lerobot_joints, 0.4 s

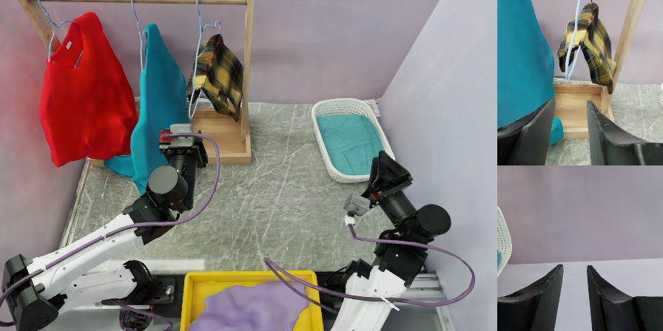R joints -36 23 37 -5 -62 -81, 223 -305 374, 90 43 8, -7 -4 100, 29. L joints -53 57 48 21 -51 7, 294 140 375, 99 -2 13, -3 -100 5, 35. Camera -173 29 974, 53 -4 -85, -2 -100 4
{"right_j1.pos": -36.3, "right_j2.pos": 22.5, "right_j3.pos": 36.7, "right_j4.pos": -5.4, "right_j5.pos": -61.5, "right_j6.pos": -81.4, "right_grip.pos": 34, "left_j1.pos": -52.8, "left_j2.pos": 57.2, "left_j3.pos": 48.5, "left_j4.pos": 20.6, "left_j5.pos": -50.8, "left_j6.pos": 6.7, "left_grip.pos": 40}

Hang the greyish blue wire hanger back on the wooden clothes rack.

{"right_j1.pos": -36.3, "right_j2.pos": 22.5, "right_j3.pos": 36.7, "right_j4.pos": -5.4, "right_j5.pos": -61.5, "right_j6.pos": -81.4, "right_grip.pos": 34, "left_j1.pos": -53.7, "left_j2.pos": 56.7, "left_j3.pos": 46.1, "left_j4.pos": 19.2, "left_j5.pos": -52.4, "left_j6.pos": 7.3, "left_grip.pos": 40}
